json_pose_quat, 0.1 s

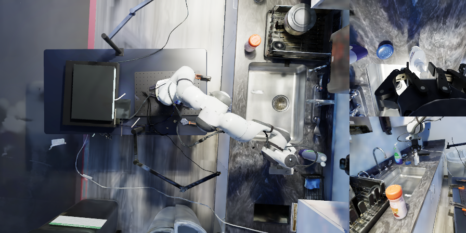R 572 -416 274, 0 0 -100, -100 4 0, 56. Camera 47 -187 2157, -4 1 -100, 100 -3 -4
{"arm": {"position": [0.572, -0.416, 0.274], "rotation": [0.000, 0.694, -0.720, -0.001], "gripper": 0.056}}

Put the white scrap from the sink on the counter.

{"arm": {"position": [0.572, -0.388, 0.308], "rotation": [0.000, 0.688, -0.726, -0.002], "gripper": 0.055}}
